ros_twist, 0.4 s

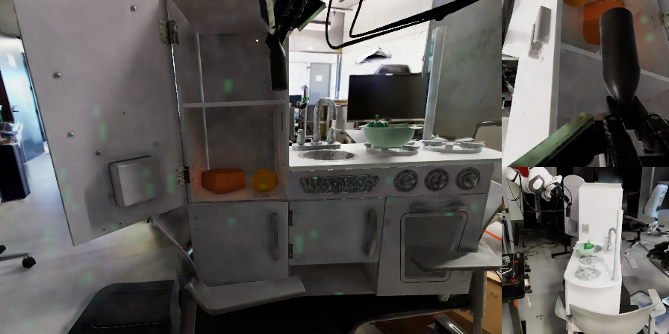R 684 193 264, 67 16 -73, -22 97 1, 15. Camera 216 402 145, 92 -30 -24, -31 -95 -4

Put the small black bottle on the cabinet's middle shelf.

twist: {linear: {x: 0.065, y: 0.127, z: 0.000}, angular: {x: 0.01, y: -0.05, z: 0.04}}
gripper: {position: 0.000}
